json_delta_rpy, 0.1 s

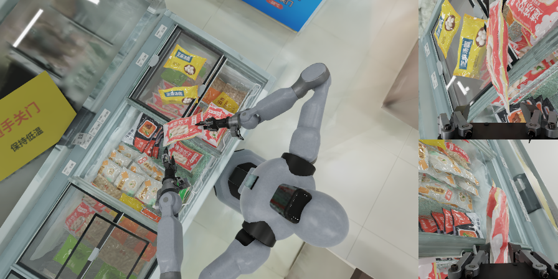R 460 -116 478, 77 52 -37, 55 -25 79, 27. L 501 88 554, 50 -56 -66, -57 36 -74, 74. Camera 320 21 1627, 4 -9 -99, -85 -52 2

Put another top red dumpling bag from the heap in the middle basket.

{"right": {"position": {"x": 2.9, "y": 4.9, "z": 0.3}, "rotation": {"roll": 0.2, "pitch": 0.5, "yaw": -1.1}, "grip": 0.00}, "left": {"grip": 0.83}}
